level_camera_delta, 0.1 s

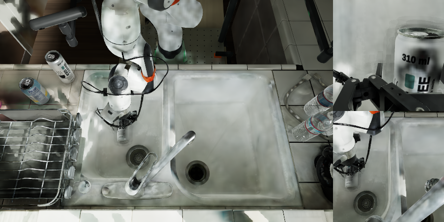R -218 1024 400, -15 99 -4, 98 15 8, 80. Camera 839, 0 91 41, 100 0 0

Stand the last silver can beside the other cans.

R504500500499501500497
